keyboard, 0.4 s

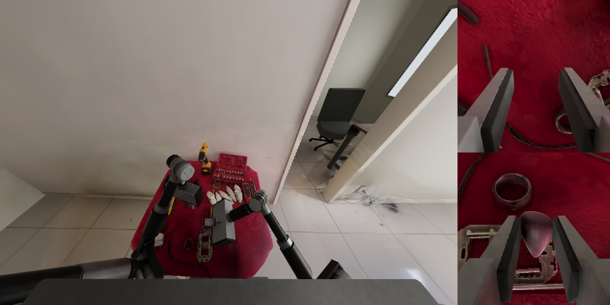R -107 627 219, -69 73 -3, -8 -4 100, 17. L -190 599 318, -1 100 -2, 93 0 -38, 26. Base. Camera 718, 0 63 77, 100 0 0

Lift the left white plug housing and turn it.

R> a61 f19 s25 k2 e4 j7 x17 L> r2 w6 q3 B 0 0 -0.1
